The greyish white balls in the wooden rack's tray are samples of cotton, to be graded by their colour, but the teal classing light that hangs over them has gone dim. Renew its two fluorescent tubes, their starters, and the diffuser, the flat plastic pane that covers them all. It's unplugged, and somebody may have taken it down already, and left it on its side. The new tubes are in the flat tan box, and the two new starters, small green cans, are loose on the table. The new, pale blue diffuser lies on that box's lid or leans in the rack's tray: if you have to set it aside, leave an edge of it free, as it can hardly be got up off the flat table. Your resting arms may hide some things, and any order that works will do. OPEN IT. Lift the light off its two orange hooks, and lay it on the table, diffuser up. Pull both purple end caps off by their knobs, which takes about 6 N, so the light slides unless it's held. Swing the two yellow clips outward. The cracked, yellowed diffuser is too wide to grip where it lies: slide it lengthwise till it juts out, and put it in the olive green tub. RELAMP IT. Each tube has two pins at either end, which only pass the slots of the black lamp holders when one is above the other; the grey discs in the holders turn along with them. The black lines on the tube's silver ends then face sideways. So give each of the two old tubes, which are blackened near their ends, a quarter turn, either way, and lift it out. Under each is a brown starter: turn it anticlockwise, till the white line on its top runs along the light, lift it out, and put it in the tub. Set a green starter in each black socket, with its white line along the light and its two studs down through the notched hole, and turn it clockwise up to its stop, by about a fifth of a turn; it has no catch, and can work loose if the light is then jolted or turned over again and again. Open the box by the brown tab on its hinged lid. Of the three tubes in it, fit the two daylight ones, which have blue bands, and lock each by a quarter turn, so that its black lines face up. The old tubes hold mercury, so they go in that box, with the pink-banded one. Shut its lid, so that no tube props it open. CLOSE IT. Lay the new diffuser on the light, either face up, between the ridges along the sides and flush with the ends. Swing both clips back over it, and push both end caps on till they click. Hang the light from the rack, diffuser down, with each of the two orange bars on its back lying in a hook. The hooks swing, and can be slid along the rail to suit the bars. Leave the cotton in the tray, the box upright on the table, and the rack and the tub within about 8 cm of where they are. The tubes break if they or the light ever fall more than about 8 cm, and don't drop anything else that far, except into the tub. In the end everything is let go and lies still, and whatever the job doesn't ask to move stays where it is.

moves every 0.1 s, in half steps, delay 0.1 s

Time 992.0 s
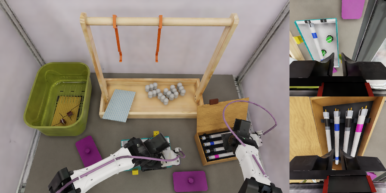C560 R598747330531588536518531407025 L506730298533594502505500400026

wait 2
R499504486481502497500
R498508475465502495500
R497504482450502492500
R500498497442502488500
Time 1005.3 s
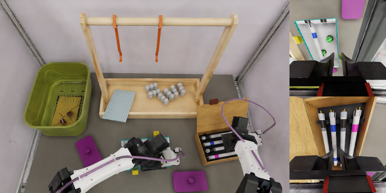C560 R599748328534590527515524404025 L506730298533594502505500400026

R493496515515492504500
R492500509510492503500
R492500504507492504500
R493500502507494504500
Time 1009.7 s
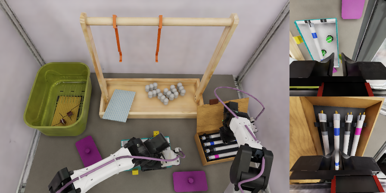C560 R600752331539592496518488402015 L506730298533594502505500400026

R489420501
R489436507
R489454501
R489458504506500499490
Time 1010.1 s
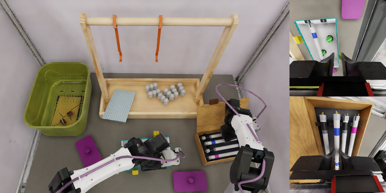C560 R600748331538592493519485403015 L506730298533594502505500400026

R490458509508500499490
R491458511510500498490
R491460514511500499490
R494468511508500499490
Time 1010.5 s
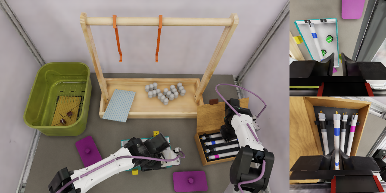C560 R599745331539592494520486403015 L506730298533594502505500400026

R498482506506502499490
hold
R498508499
R498508499
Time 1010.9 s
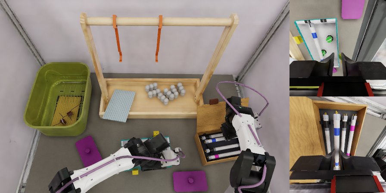C560 R598741332539592497519489402015 L506730298533594502505500400026

R500508500
R498508499
R500508500
R500508500
R500508500
R498508499
R498508499
R489502488497486503490 L472492505500486500500
R479496478495474506490 L443484512500472500500
R475494474494468508490 L430480515500466500500
R471478473498462509490 L419460519504462495500
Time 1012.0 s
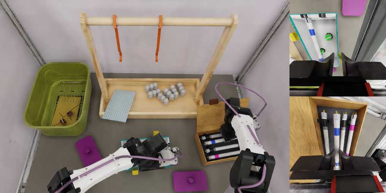C560 R597743330538592495523485404015 L501732298531595502510498400026

R469468474502460510490 L419450516505462494500
R465468471503458513490 L412454512504460495500
R471474479501466511490 L430466509503468497500
R469478477501466511490 L425472508501468498500
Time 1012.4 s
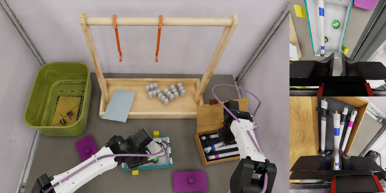C560 R594739325536593500538485409015 L490726301532594509527500404026

R468480473500464513490 L420474506500468500500
R460478464500458513490 L406472507499464502500
R468478473501466511490 L427474504500472500500
R466478475501464511490 L428472502500472500500
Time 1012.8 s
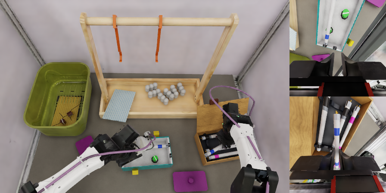C560 R589736321531595505554487417015 L477722304531594516544501410026

R463480472498462512490 L425476500500470500500
R458484465497460513490 L414476504497468500500
R453480463497456513490 L405470504498464499500
R453478463497454513490 L405466504500464497500
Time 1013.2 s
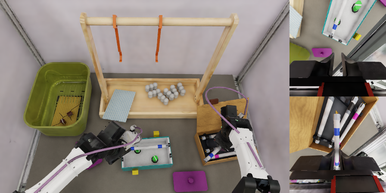C560 R585734317527596510566489426015 L466718306529594521556501417026

R453480463497456513490 L411470501498466499500
R451484465496454515490 L412472500498466499500
R451486465496454515490 L413474501498466499500
R454486467496456515490 L418474502498468499500
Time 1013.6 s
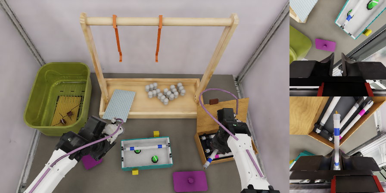C560 R579731314522597513578491438015 L453715309525593526569501428026

R452486468496454515490 L417468503500468497500
R450486469496454515490 L418464505501468496500
R452488470496454515490 L424460507502470494500
R452490470496454515490 L424454510506472492500
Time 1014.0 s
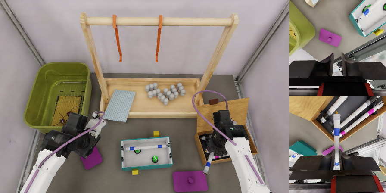C560 R573729311515598516589494455015 L439713311519594529583501444026

R452490470496454515490 L427452510506474492500
R451490472496456515490 L428454508508474494500
R449490473496456515490 L427452512508474494500
R451490475496456515490 L429456516509474495500
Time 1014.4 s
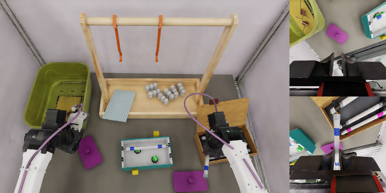C560 R567727308507598517596498473015 L425708313514593534592501460026

R452488476496456515490 L427456520508472496500
R445486475497450516490 L453470516505484497500
R438482474499444517490 L481482510503494497500
R431480477499440520490 L503490503
